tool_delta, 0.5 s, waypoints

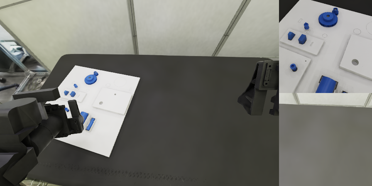R 261 288 165, 2 65 76, 100 0 -3, 73. L -262 424 186, -9 61 79, 99 1 11, 74. Camera 526, -5 82 57, 100 6 0

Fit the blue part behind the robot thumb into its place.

R500500500500500500501 L481497463502505498500
